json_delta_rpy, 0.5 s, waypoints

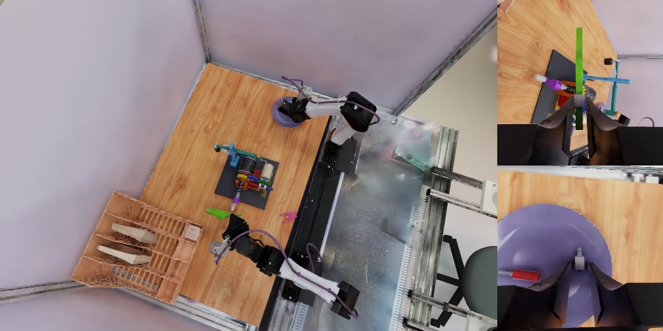R 217 -434 30, 4 -71 -71, -100 -8 2, 26. L 322 192 222, 82 -33 -47, 26 -51 82, 13. Camera 214 303 1349, 10 -28 -95, -94 -34 0

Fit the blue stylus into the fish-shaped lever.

{"right": {"position": {"x": 4.1, "y": 1.2, "z": -1.9}, "rotation": {"roll": 1.7, "pitch": -1.3, "yaw": 0.0}, "grip": 0.32}, "left": {"position": {"x": -0.1, "y": 0.0, "z": -0.3}, "rotation": {"roll": -0.1, "pitch": 0.0, "yaw": 0.0}, "grip": 0.00}}
